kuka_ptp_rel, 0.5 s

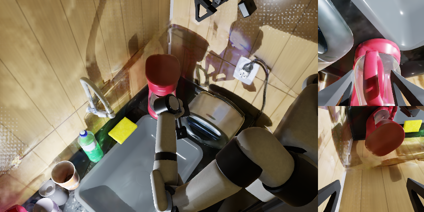R joints -144 25 -125 -62 -6 -73 -19, 395 -145 627, 31 4 -95, 0 100 4, 89. L joints -24 34 -41 -122 -95 -71 -50, 397 -3 226, 32 -26 -91, 62 79 0, 48. Camera 114 440 1064, 35 -43 -83, -78 -62 0

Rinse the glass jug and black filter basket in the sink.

L: PTP_REL {A1 -0.45, A2 -1.79, A3 -2.09, A4 3.03, A5 -4.96, A6 1.67, A7 3.55}
L: GRIP(41.2)
